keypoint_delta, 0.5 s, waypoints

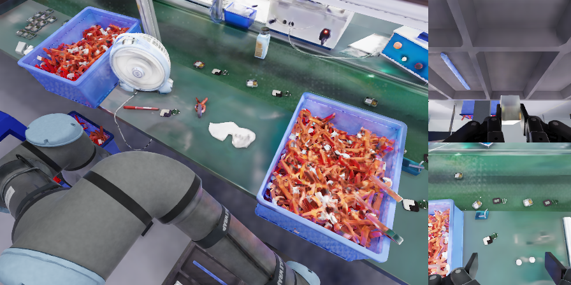R 630 289 143, 25 89 39, 85 -1 -53, 88. L -29 802 -17, -67 61 42, -53 0 -85, 27. Camera 698, 0 82 57, 100 0 0

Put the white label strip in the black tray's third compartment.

L499507495515500523487500478
